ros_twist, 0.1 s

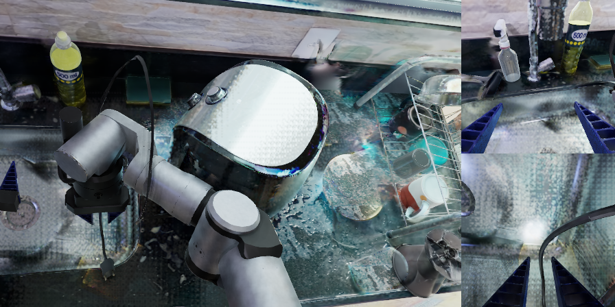R 356 13 -45, -17 3 -99, 4 -100 -3, 33. L 438 214 103, 95 -15 -28, -16 -99 1, 103. Camera 146 -19 866, 36 -28 -89, -11 -96 26

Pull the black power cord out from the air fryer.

right_twist: {linear: {x: -0.002, y: 0.005, z: 0.000}, angular: {x: 0.01, y: 0.02, z: 0.00}}
right_gripper: {position: 0.027}
left_twist: {linear: {x: 0.000, y: 0.000, z: 0.000}, angular: {x: 0.00, y: 0.00, z: 0.00}}
left_gripper: {position: 0.103}
